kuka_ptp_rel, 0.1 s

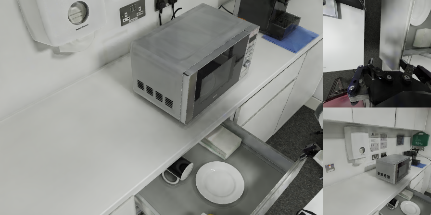R joints -11 -3 -32 -167 78 166 -37, 232 -239 -91, 33 3 -94, 94 12 33, 88. Camera 93 579 848, 55 -44 -71, -62 -78 0

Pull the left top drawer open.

PTP_REL {A1 0.04, A2 0.18, A3 0.02, A4 0.12, A5 0.33, A6 -0.10, A7 -0.23}
